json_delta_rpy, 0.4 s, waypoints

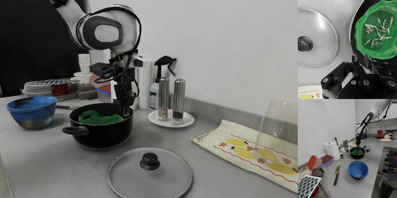R 622 -90 131, 2 4 -100, 22 98 4, 24. Camera 239 -596 368, 68 68 -29, 71 -70 2

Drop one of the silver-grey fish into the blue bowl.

{"arm": {"position": {"x": 10.6, "y": 92.9, "z": 15.3}, "rotation": {"roll": -2.1, "pitch": 0.6, "yaw": -1.0}}}
